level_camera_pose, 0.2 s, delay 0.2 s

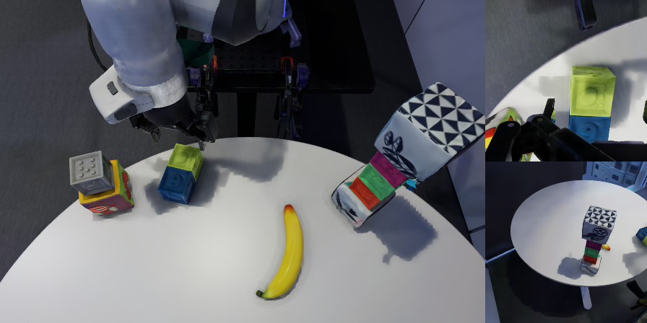R -119 516 302, 1 100 2, 98 -1 -21, 88. Camera 615, 0 89 45, 100 0 0
R470629326501600502598499479088

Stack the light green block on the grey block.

R470635323500600500597500476088
